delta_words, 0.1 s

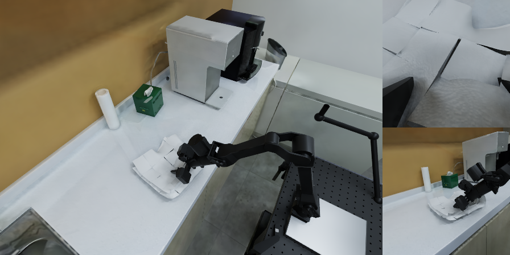R -63 737 462, -77 60 23, 29 0 96, 86. Camera 760, 0 74 67, 100 0 0

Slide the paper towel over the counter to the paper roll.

R left 7 down 4 near 14 ccw 1 tipright 1
